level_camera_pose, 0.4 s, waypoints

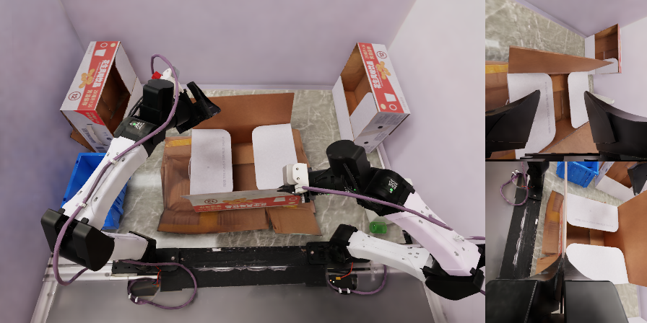R 120 653 301, -88 46 7, -9 -32 94, 2. L -86 632 527, 44 46 77, 75 -66 -4, 83. Camera 943, 3 86 50, 100 -4 0
R530663325412546507491468594002 L479658382544546577575434496083

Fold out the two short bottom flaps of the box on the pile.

R530663325412546507491468594000 L483665378515559579596472503083
